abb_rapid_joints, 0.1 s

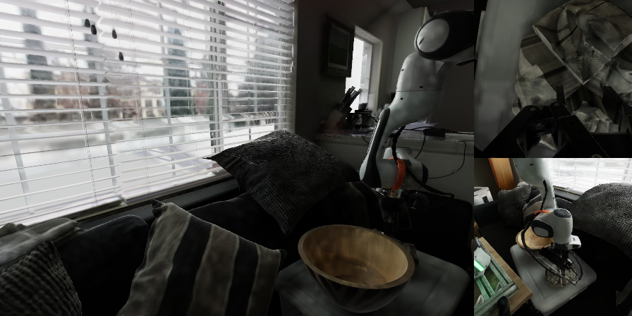R joints -28 36 -3 -140 35 175 -71, 341 -258 240, 0 3 -100, -9 100 3, 45. Camera 212 701 732, 67 -71 -21, -73 -68 -3
MoveAbsJ [-27.6,36.4,-3.3,-140.1,35.2,174.9,-71.1], vmax, fine, tool0;
g_MoveTo 44.9;

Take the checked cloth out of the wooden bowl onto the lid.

MoveAbsJ [-26.1,34.3,-5.0,-141.1,34.6,173.2,-70.4], vmax, fine, tool0;
g_MoveTo 69.9;
